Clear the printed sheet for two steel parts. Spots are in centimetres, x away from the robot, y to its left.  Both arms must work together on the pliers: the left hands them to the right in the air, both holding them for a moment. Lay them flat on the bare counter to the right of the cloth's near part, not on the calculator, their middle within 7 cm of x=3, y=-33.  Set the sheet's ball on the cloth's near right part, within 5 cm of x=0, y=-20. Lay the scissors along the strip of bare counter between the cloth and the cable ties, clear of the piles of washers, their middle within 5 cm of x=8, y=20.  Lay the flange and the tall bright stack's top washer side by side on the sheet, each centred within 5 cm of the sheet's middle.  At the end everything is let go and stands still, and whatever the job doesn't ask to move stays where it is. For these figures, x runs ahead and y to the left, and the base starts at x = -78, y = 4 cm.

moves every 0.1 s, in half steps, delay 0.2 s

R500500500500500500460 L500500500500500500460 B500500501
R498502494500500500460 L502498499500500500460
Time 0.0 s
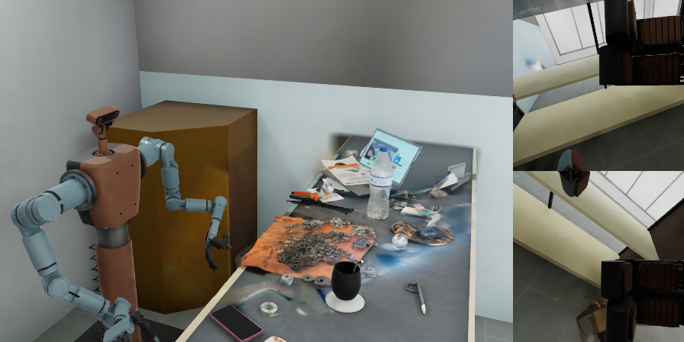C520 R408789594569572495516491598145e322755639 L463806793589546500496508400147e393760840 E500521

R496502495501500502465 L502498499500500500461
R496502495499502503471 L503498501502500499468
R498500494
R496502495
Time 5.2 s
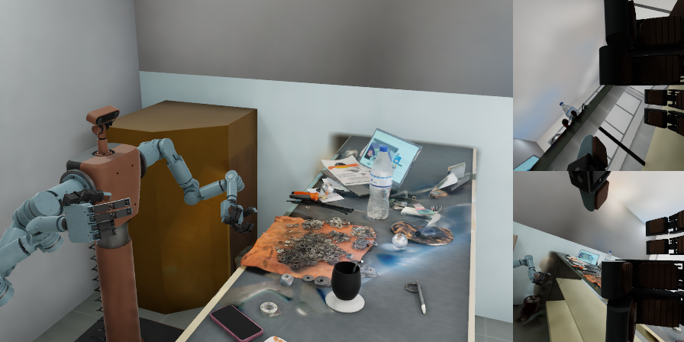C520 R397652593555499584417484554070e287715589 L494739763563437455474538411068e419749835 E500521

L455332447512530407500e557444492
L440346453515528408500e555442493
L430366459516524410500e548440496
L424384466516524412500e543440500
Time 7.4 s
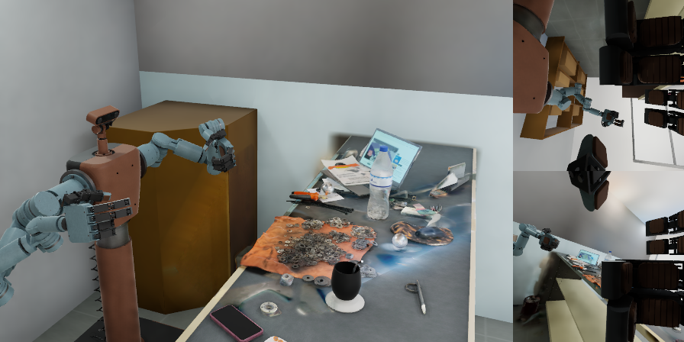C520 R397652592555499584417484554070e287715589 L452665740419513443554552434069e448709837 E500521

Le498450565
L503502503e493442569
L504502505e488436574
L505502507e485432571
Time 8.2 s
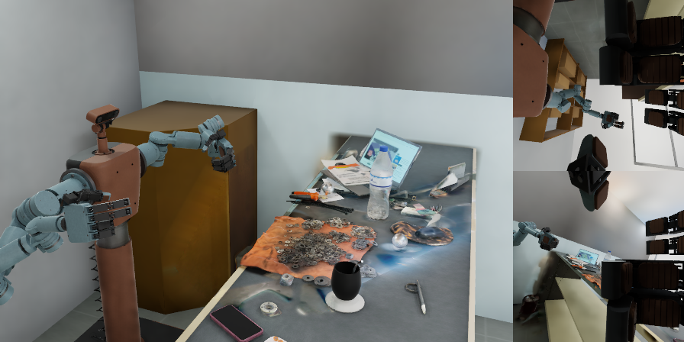C520 R396652592555500583418485555070e286714590 L452665739419514443555552435069e446693855 E500521

R497504499 L501504504e480436542
R499512496 L500512504e481442540
R499516496 L498516505e482446535
R497518497 L497518503e484448530
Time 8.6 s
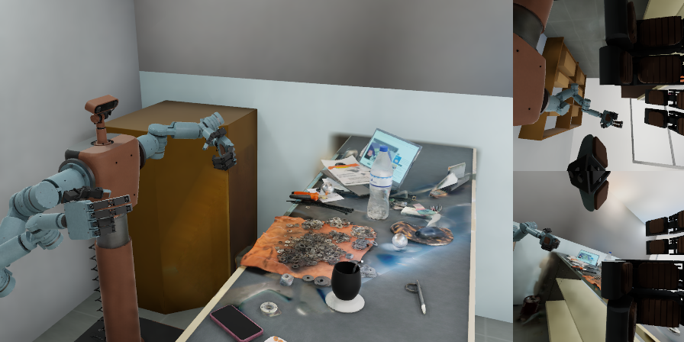C520 R397649593555500584417485554070e286712594 L453663739419514443555552435069e444681861 E500521

R497520497 L496518501e484448526
R497522497 L494520502e486450523
R497524497 L494520502e487450520
R497522499 L495520504e490450517
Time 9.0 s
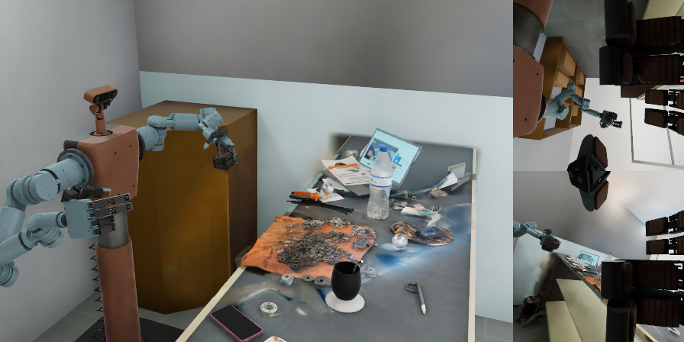C520 R397648593554499584417485554070e285711600 L453663740419513442555552435069e442671865 E500521

R497522499 L494520502e491450514
R497524499 L494520502e493450509
R498526501 L493522503e493450509
R498524501 L493520503e496450506
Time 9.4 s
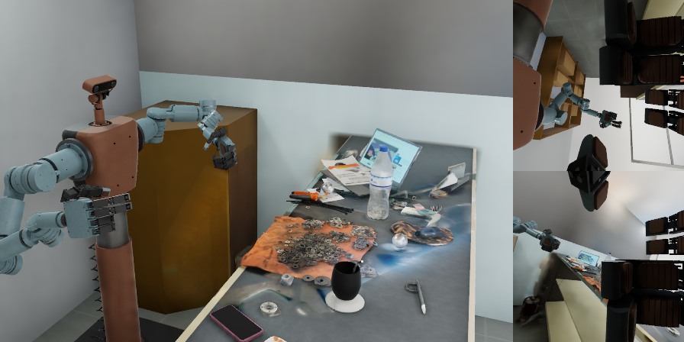C520 R396648592554499584417485554070e285709609 L453663740420513442556552435069e440661867 E500521

R501522502 L494520502e497452503
R501524502 L494520502e500452500
R499524503 L492522501
R499522503 L494520500
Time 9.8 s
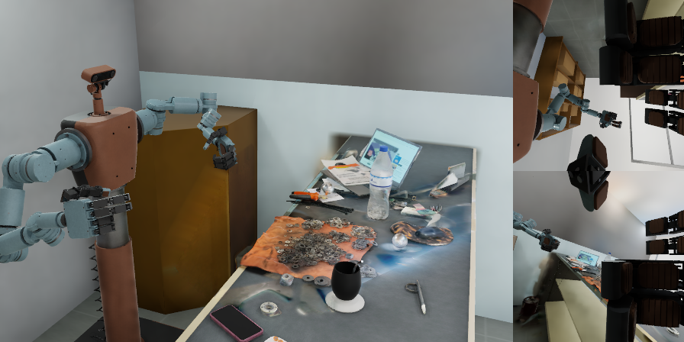C520 R397648592555499584417485554070e285706617 L453663740420513442556552435069e440653868 E500521

R499526503 L496522501
R501522502 L496518501
R501514502 L498514501
R500508500 L500508500
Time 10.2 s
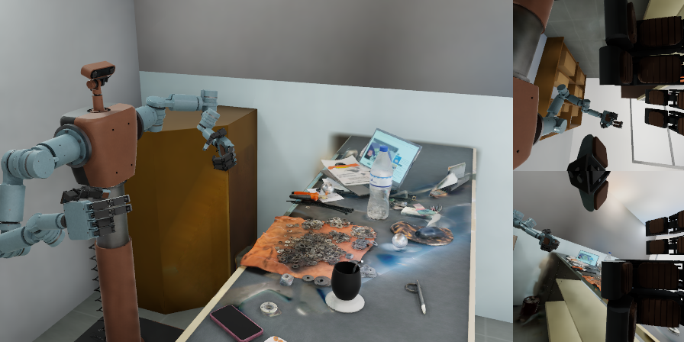C520 R396650592555499584417485554070e285705622 L453664740419513442555552435069e440650868 E500521

R500504500
hold
hold
hold
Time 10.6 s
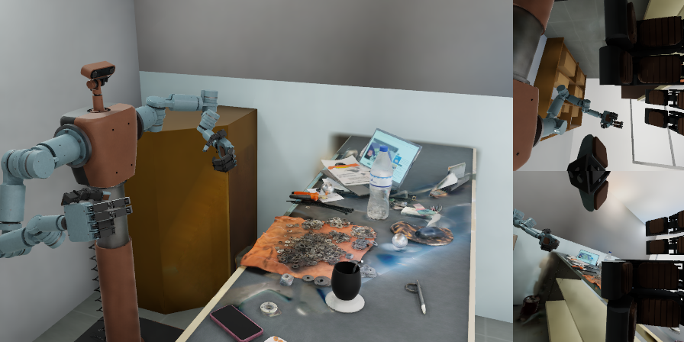C520 R396651592555499584417485554070e285706623 L453665740419514443555552435069e440650868 E500521

hold
B505500501
B510501501
B514501501
B518501501
B518502501
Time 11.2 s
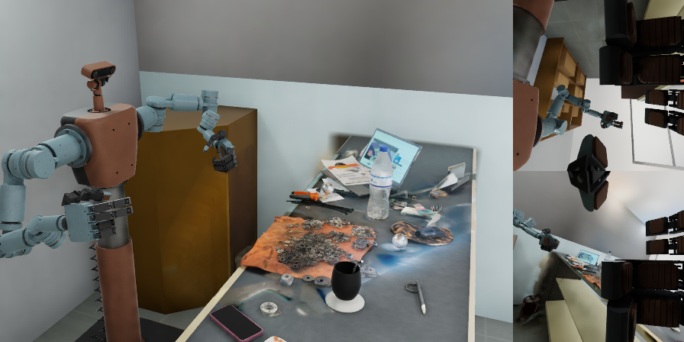C520 R397651592555499584417485554070e286706623 L454666740419514443555552435069e441650868 E500521

B519502501
B519502501
B519502500
B519502500
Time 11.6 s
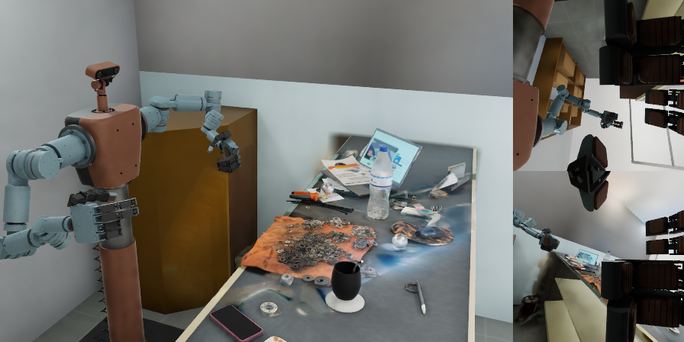C520 R402651591555499584417485554070e291706621 L458666738419514443555552435069e445650866 E500521

B519502501
B518502501
B518502501
B518502501
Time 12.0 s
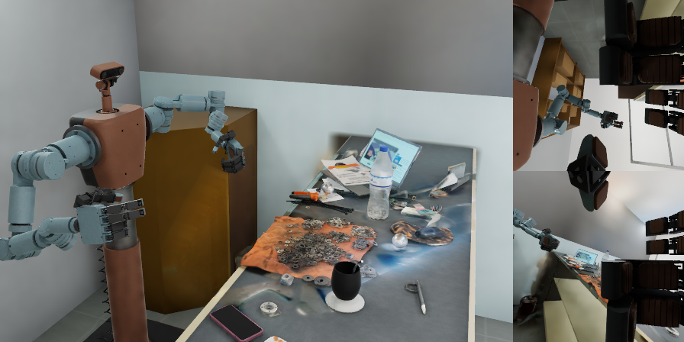C520 R407651589555499584417485554070e296706619 L463666737419514442555552435069e450650865 E500521

B519502501
B519502501
B519502501
B519502501
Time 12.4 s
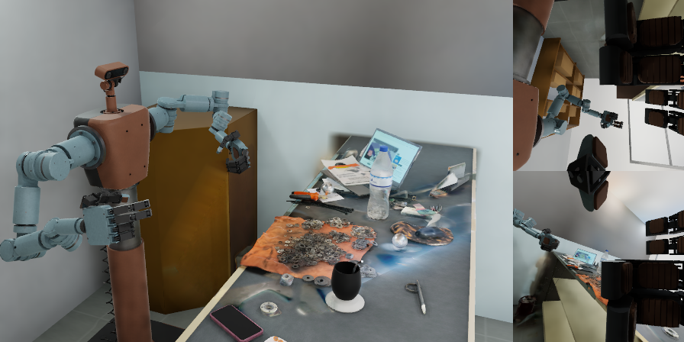C520 R412651588554499584417485554070e301706618 L468666736419514442555552435069e454650864 E500521

B519502501
B519502501
B519502501
B518502501
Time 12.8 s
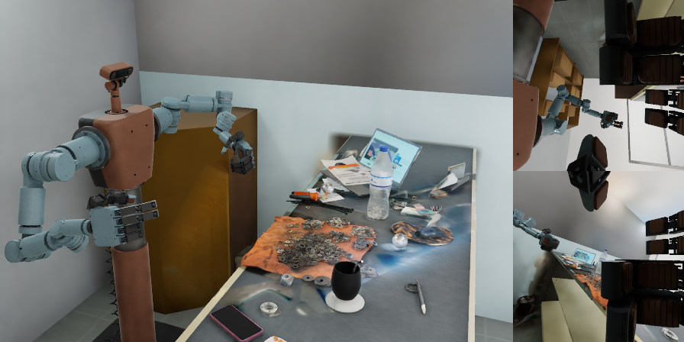C520 R417651586554499584417485554070e306706616 L473666734420514442555552435069e459650862 E500521

B518502501
B518502501
B519502500
B519502500
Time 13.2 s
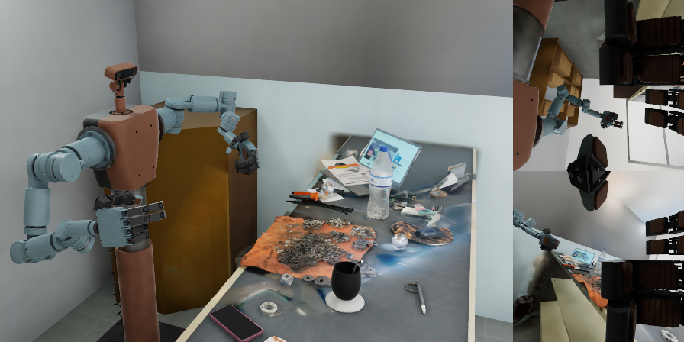C520 R422651585554499584417485553070e311706615 L477666733420514442556552435069e464650861 E500521

B519502501
B519502501
B518502501
B518502501
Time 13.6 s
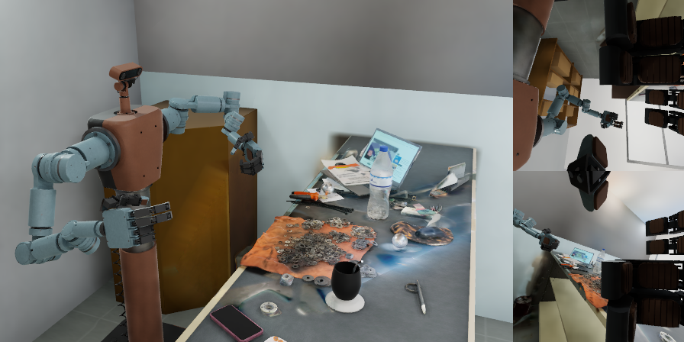C520 R427651583554499584417485553070e316706613 L482666732420514442556552435069e468650860 E500521

B518502501
B519502501
B519502501
B519502501
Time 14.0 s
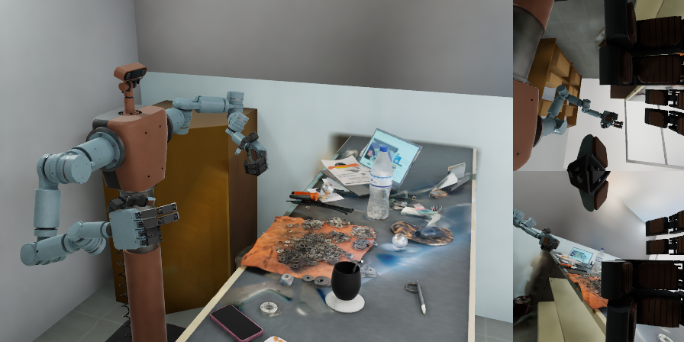C520 R432651582554499584417485553070e321706612 L487666730420514442556552435069e473650858 E500521

B519502501
B519502501
B519502501
B518502501
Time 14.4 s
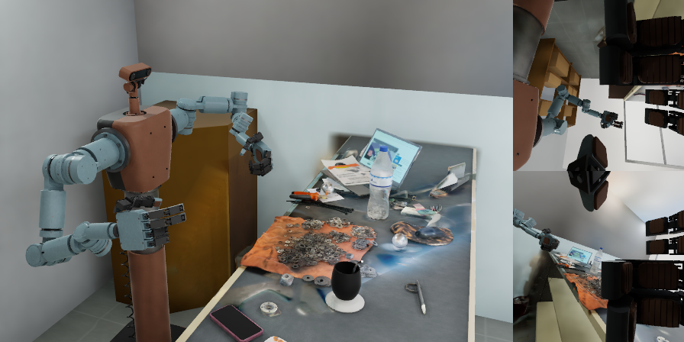C520 R438651581554499584417485553070e326706610 L492666729420514442556552436069e477650857 E500521

B518502501
B518502501
B519502501
B519502501
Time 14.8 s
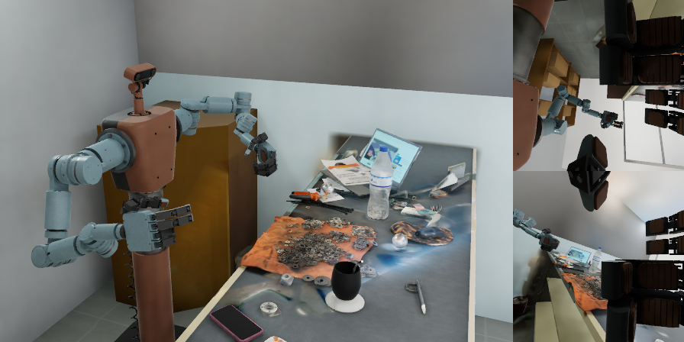C520 R443651579554499584417485553070e331706608 L497666728420514442556552436069e482650856 E500521

B519502501
B519502501
B519502501
B519502500
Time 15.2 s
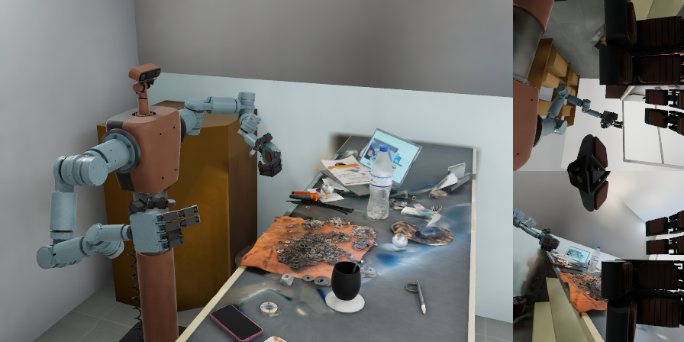C520 R448651578554499584416485553070e336706607 L502666727420514441556552436069e487650854 E500521

B519502500
B519502501
B518502501
B518502501
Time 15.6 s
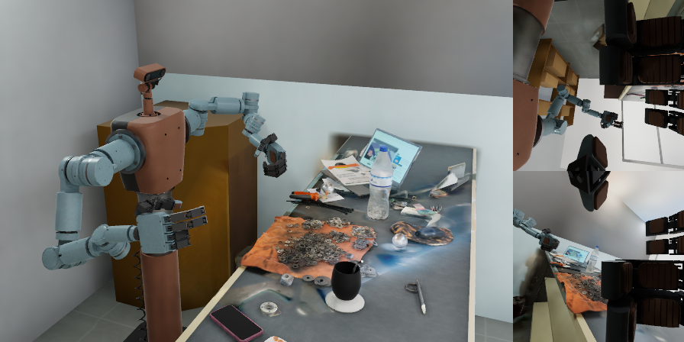C520 R453651576553499585416485553070e341706605 L507666725420514441556552436069e492650853 E500521

B518502501
B519502501
B519502501
B519502501
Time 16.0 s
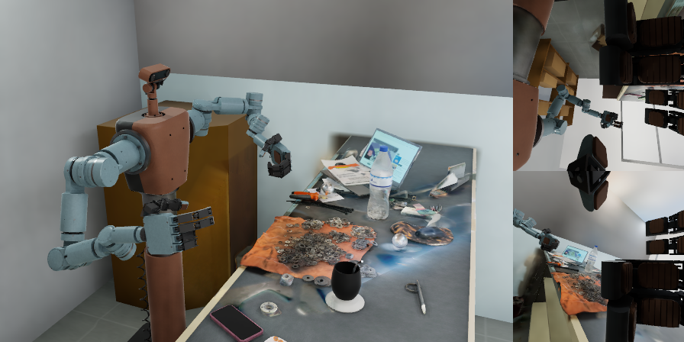C520 R458651575553499585416485553070e346706604 L511666724420514441556552436069e496650852 E500521

B519502501
B519502501
B519502501
B519502500
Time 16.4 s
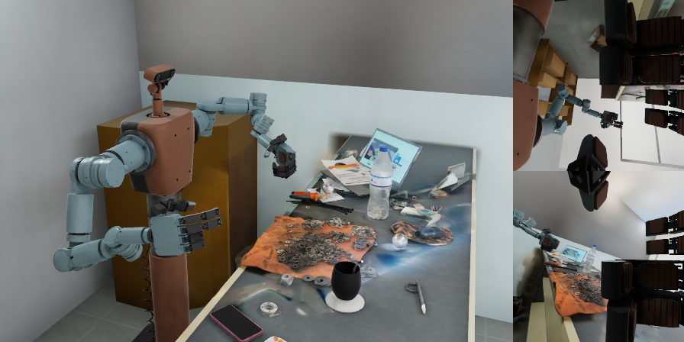C520 R463651574553499585416485552070e351706602 L516666723420514441556552436069e501650850 E500521

B518502501
B518502501
B518502501
B519502501
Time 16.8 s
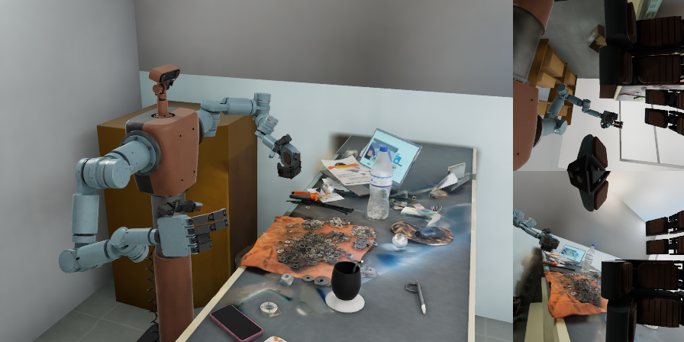C520 R468651573553499585416485552070e356706601 L521666721420514441556552436069e505650849 E500521

B519502501
B519502501
B519502501
B519502501
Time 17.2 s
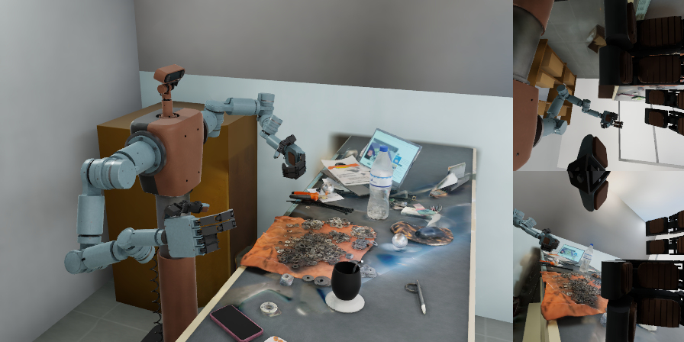C520 R473651571553499585416485552070e361706599 L526666720421514441557552436069e510650848 E500521

B519502501
B519503501
B518503501
B518502501
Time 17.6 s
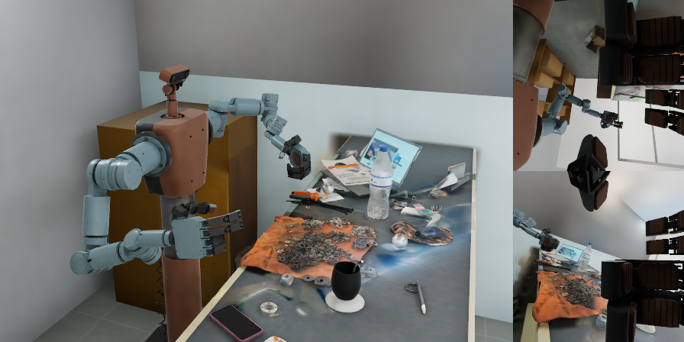C520 R478651570553499585416485552070e366706598 L531666719421514441557552436069e515650847 E500521

B518502501
B519502501
B519502501
B519502501
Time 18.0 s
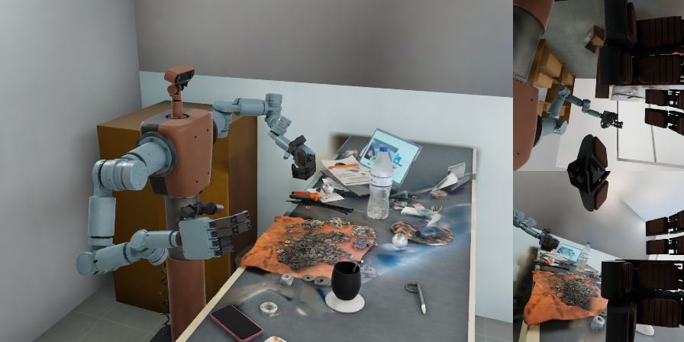C520 R483651569553499585416485552070e371706597 L535666718421514441557552436069e519650846 E500521

B519502501
B519502501
B519502500
B519502500
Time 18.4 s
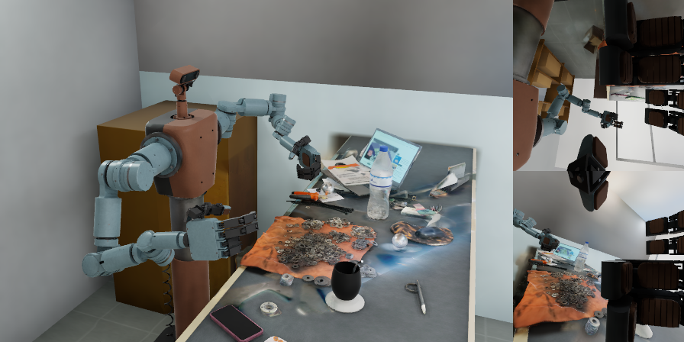C520 R488651567552499585416485552070e376706595 L540666717421514440557552436069e524650844 E500521

B519502501
B519502501
B518502501
B518502501
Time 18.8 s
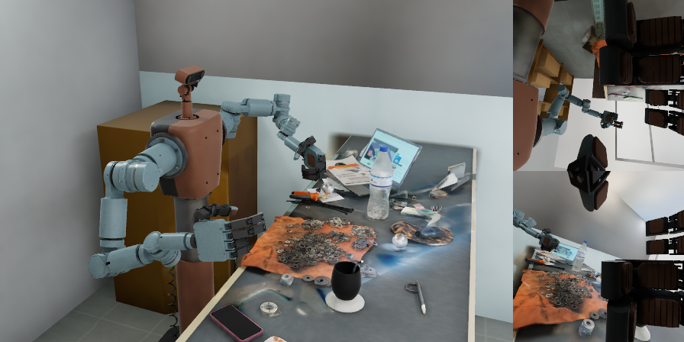C520 R493651566552499585416485552070e381706594 L545666715421514440557552436069e529650843 E500521

B518502501
B519502501
B519502501
B519502501
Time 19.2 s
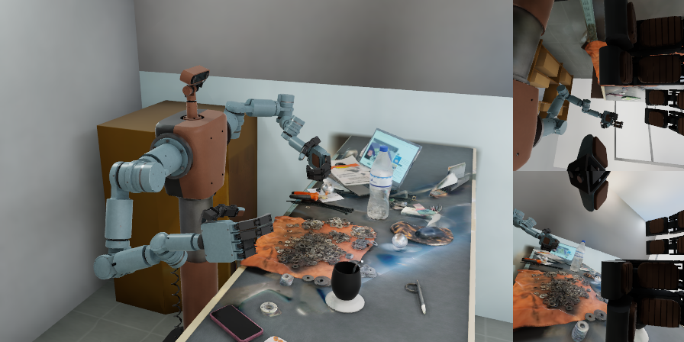C520 R498651565552499585416485552070e386706592 L550666714421514440557552437069e533650842 E500521

B519502501
B519502500
B519502500
B519502501
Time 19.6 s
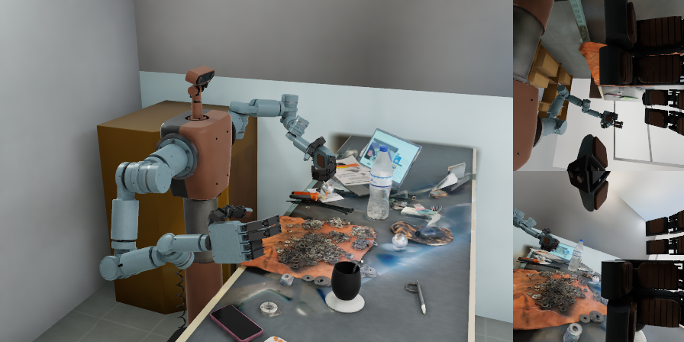C520 R503651564552499585416485551070e391706591 L555666713421514440557552437069e538650841 E500521

B518502501
B518502501
B518502501
B519502501
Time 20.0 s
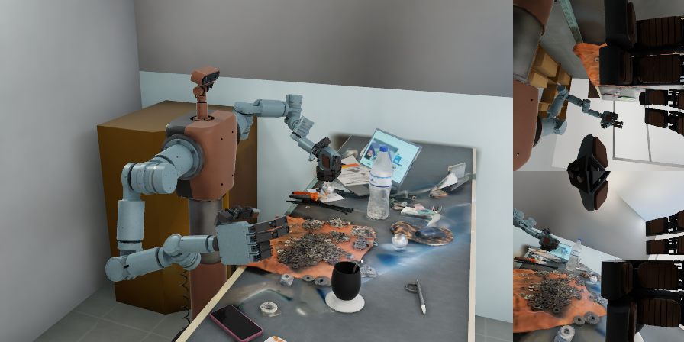C520 R508651562552499585416485551070e396706589 L560666712421514440557552437069e543650839 E500521

B519502501
B519502501
B519502501
B519502501
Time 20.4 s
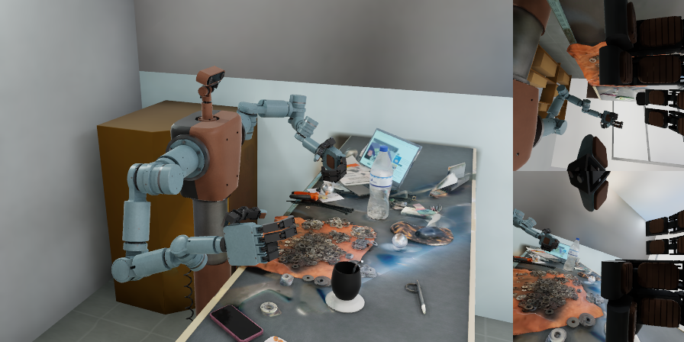C520 R514651561552499585415485551070e402706588 L565666711421514440557552437069e548650838 E500521

B519502501
B514502500
B509501500
hold
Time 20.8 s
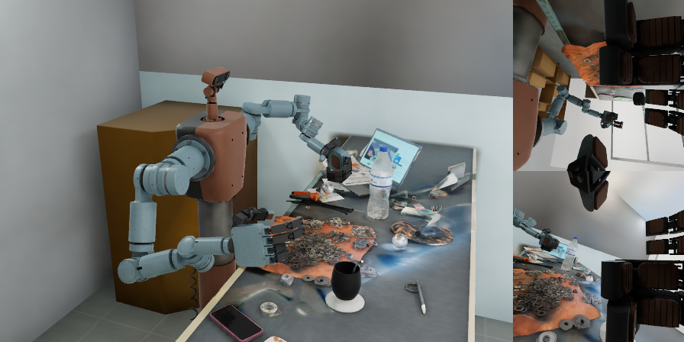C520 R519651560552499586415485551070e406706587 L569666709421514440557552437069e552650837 E500521

hold
hold
hold
E471640
E471640
